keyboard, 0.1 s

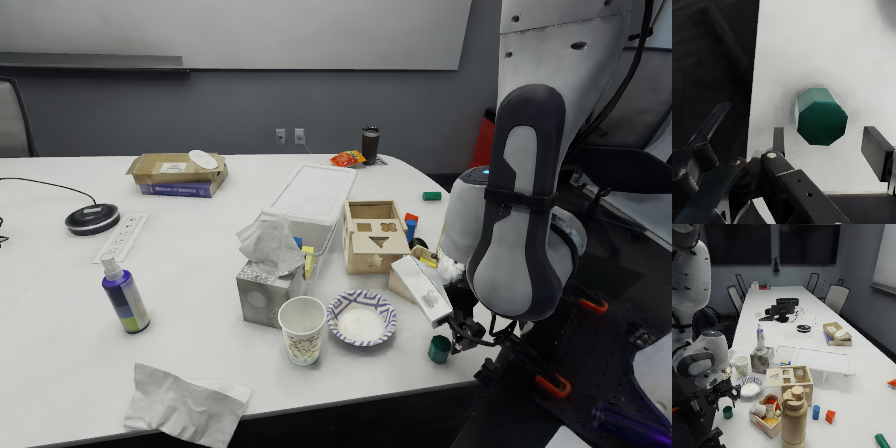R 229 547 419, 5 100 -1, -30 2 95, 60. Camera 609, 2 57 82, 100 -3 0

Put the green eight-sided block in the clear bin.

> f2 x1
